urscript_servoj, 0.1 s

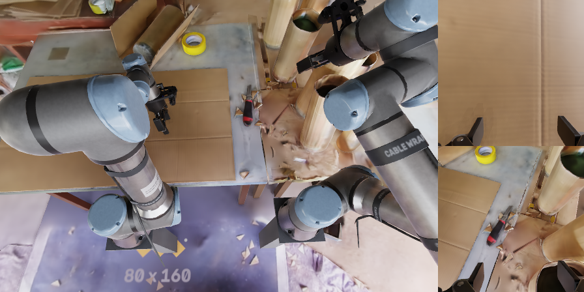R joints -64 -49 -116 -75 87 5, 351 -297 408, 47 17 -87, 34 -94 0, 87. L joints -81 -99 -124 -63 81 96, 397 189 38, -25 -19 -95, -96 -4 26, 88. Camera -159 -20 928, 45 -1 -89, -4 -100 -1
servoj([-1.1196, -0.8558, -2.0239, -1.3170, 1.5203, 0.0812]) # right
rq_move(1) # right
servoj([-1.4186, -1.7290, -2.1650, -1.1010, 1.4156, 1.6789]) # left
rq_move(0) # left

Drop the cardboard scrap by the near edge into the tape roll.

rq_move(0) # right
servoj([-1.7637, -1.7143, -2.1809, -1.0031, 1.4707, 1.3205]) # left
